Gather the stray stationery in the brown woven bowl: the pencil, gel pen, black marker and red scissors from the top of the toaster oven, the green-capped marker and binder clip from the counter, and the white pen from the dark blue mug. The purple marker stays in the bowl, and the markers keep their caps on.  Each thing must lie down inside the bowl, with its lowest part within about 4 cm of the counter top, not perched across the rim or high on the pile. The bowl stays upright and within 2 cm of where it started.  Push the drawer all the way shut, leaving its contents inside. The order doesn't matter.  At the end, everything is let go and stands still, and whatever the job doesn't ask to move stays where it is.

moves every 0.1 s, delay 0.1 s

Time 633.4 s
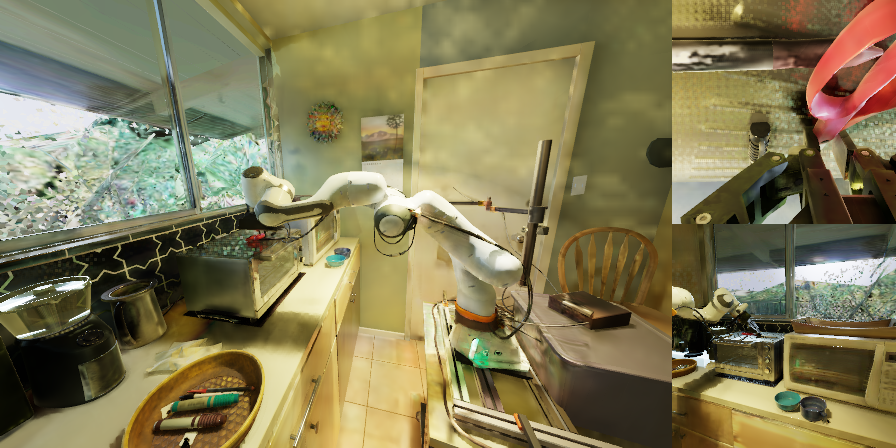C513 R415559480480576562402487484018e546526415

R516454491500496500490
R520449473500491499490
R524451454499486498490
R520469433499482498490
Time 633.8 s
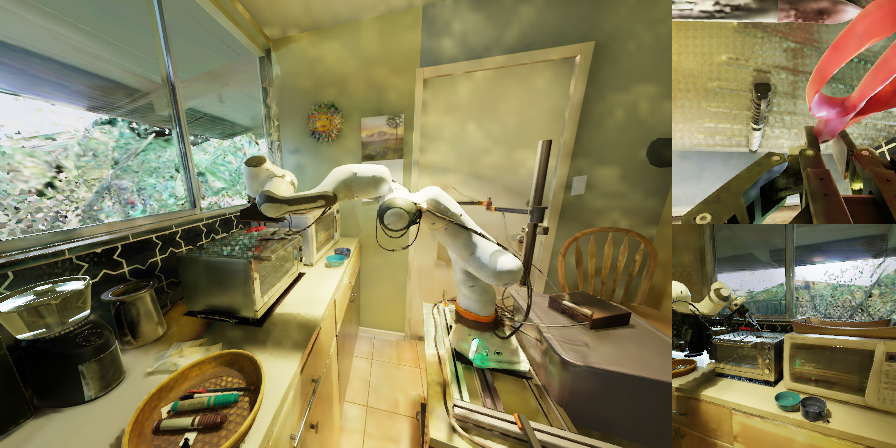C513 R417548477476575562403486480018e549521413

R515487418499480499490
R511502412499479499490
R510510412499478499490
R509510416499477499490
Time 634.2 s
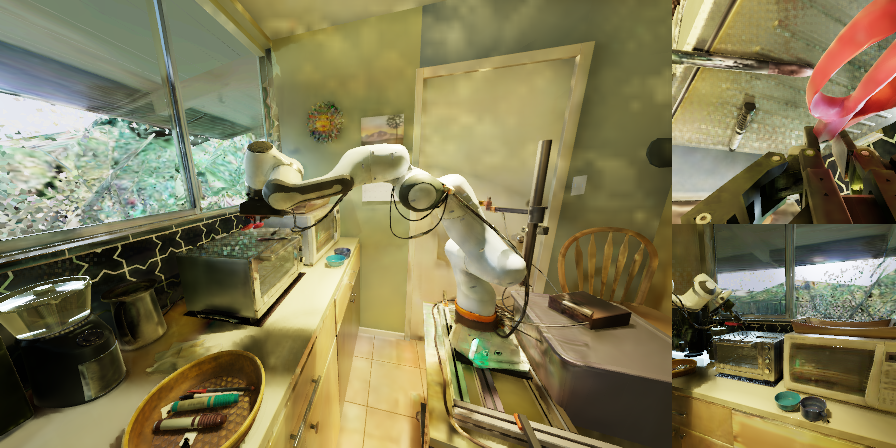C513 R419543453466575557408487462018e560507406

R508508419500477500490
R508504422500477500490
R507502422500476500490
R506503423500476501490
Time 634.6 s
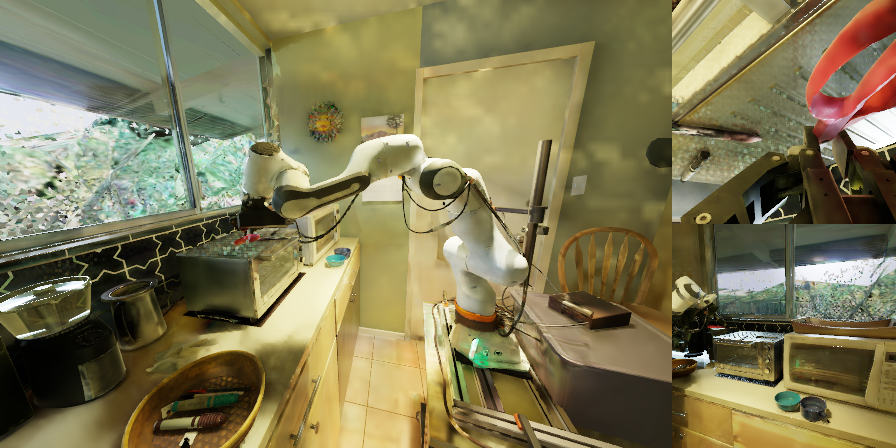C513 R420548422455576546420489440018e570500401

R505504425501475501490
R504508427501475501490
R503511428501475501490
R502516430501475501490
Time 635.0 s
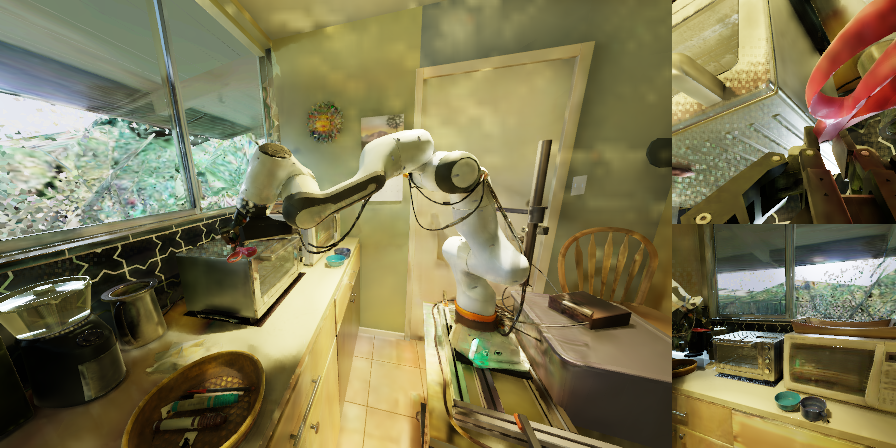C513 R422552400446577535435489424018e574498399

R500519431501475501490
R500524434501474501490
R498528436501475502490
R497534439500475502490
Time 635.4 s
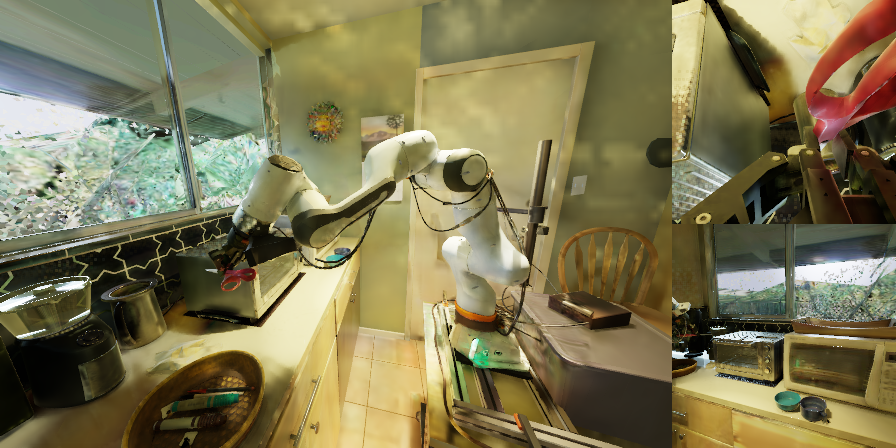C513 R424562373439577518461490409018e575497397

R495539441500476502490
R493546445500478501490
R490551448500479501490
R488556453500482502490
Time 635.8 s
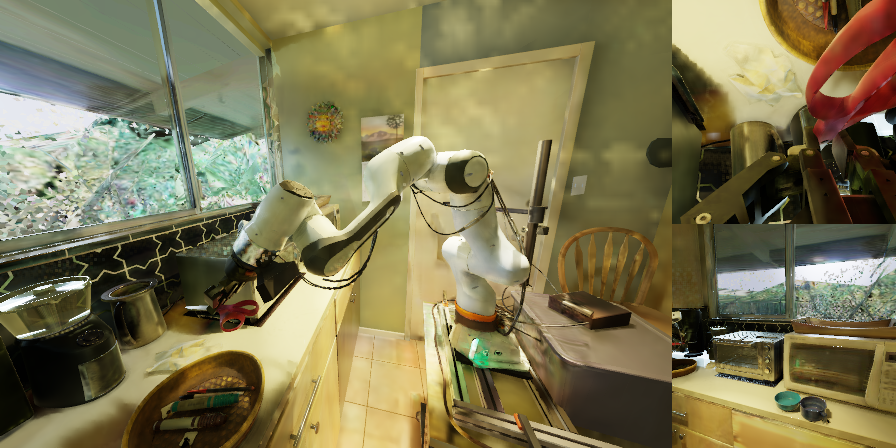C513 R427574355437577505481491402018e573499395

R487559457499484502490
R485555470500487502490
R484551480500489503490
R482540493500493503490
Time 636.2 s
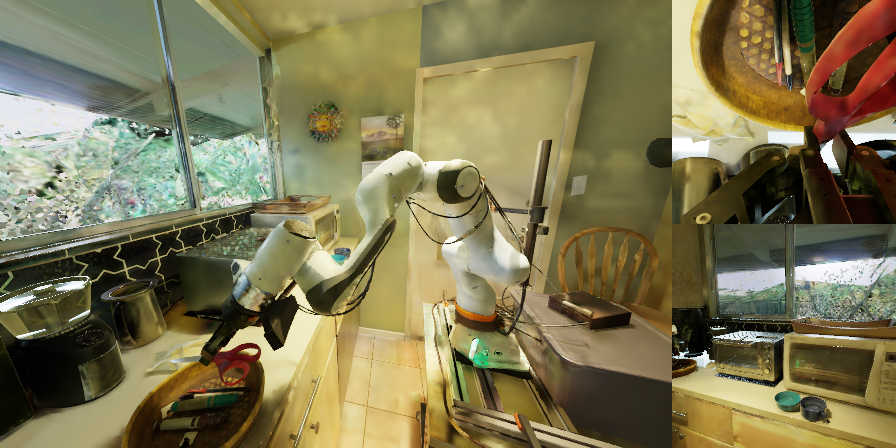C513 R429596340438578493499491400018e565505391

R481531500499496503490
R481525505499499503490
R481522507499500504490
R481519507499501504490
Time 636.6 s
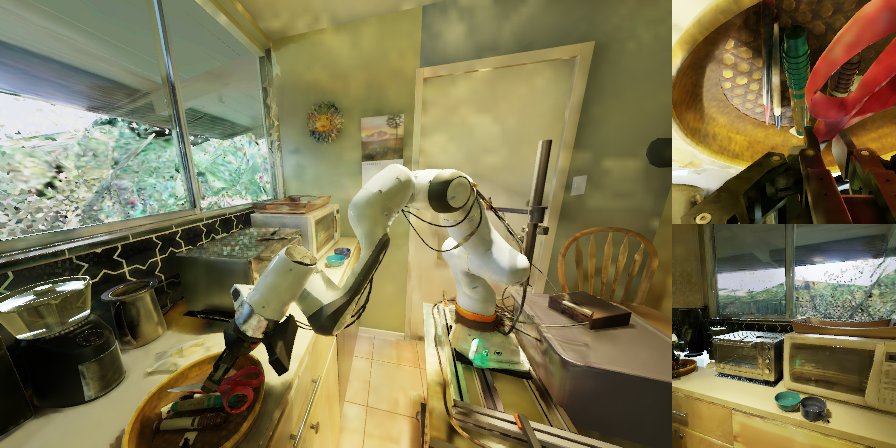C513 R428608339439578491504491400018e561510389

R482517505499502504490
R482513504498502503490
R482511504498503503490
R482507504499503503490
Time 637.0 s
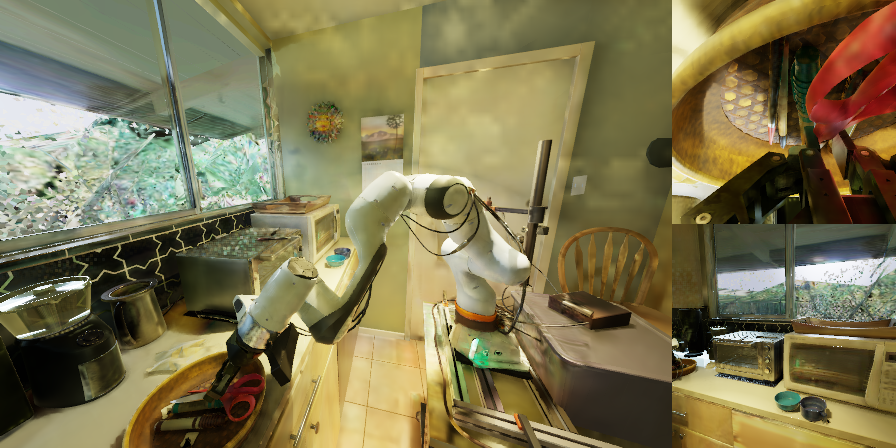C513 R428613339438578490505491401018e559512387

R482504504499503503490
R482501504499502503490
R482499504499502503490
R482499504499502503514
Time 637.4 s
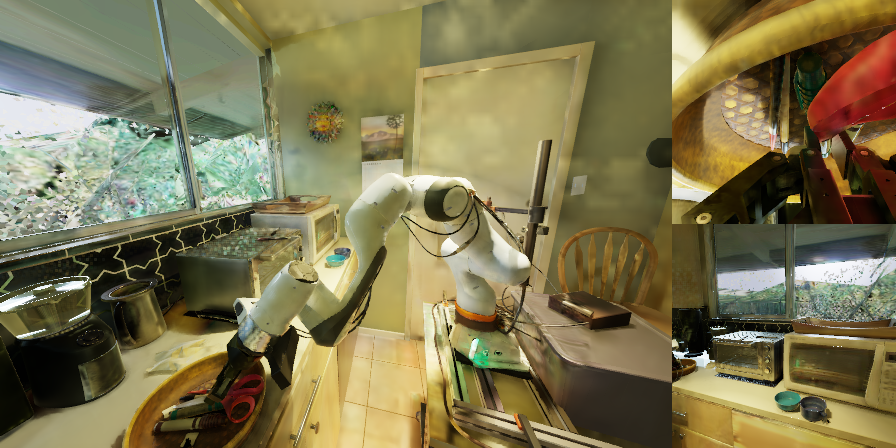C513 R428614339438578491504491400017e558513387

R482499504499502503511
R483499504499502503511
R487498502
R492497500
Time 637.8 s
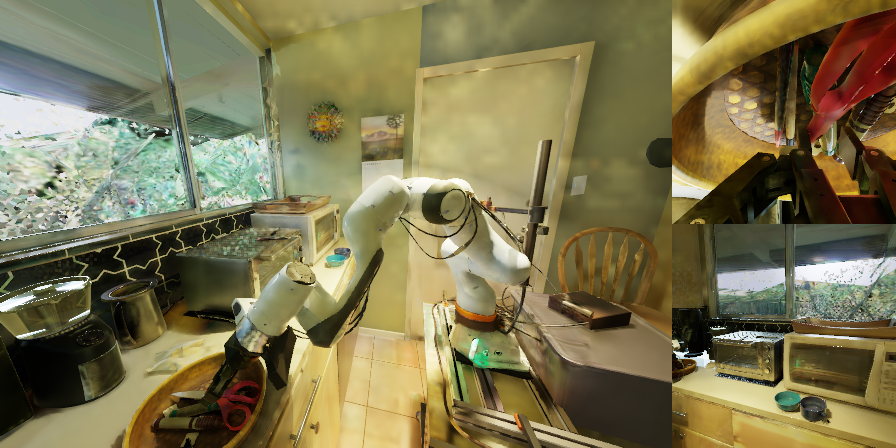C513 R425615340437577491503491400028e557515386

R497497499
R500497499
R502498500
R502499501
